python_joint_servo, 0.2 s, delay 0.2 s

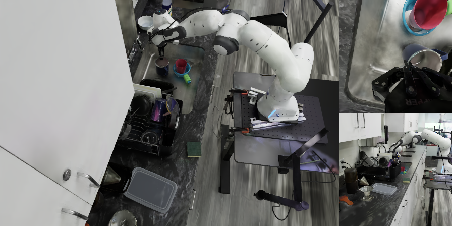R joints -19 67 -16 -64 23 127 -56, 657 -356 -40, 1 6 -100, -25 97 6, 6. Camera 472 771 1187, 6 -50 -86, -99 -12 0
arm.servo_j([-0.330, 1.178, -0.284, -1.122, 0.393, 2.219, -0.970])
arm.gripper.move(0.006)

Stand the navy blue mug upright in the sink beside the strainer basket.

arm.servo_j([-0.337, 1.212, -0.288, -1.048, 0.390, 2.199, -0.939])
arm.gripper.move(0.000)
